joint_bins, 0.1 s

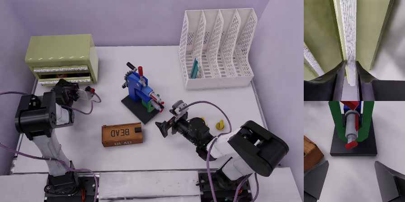R joints 40 84 9 65 -2 0, 262 -74 84, 73 66 -18, 67 -74 -1, 86. L joints 8 113 35 62 4 91, 466 395 74, 96 6 -26, -26 -1 -96, 19. Camera -165 16 952, 51 -4 -86, -4 -100 2

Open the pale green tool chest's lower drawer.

128 128 128 128 128 128 254 129 123 118 133 129 128 20
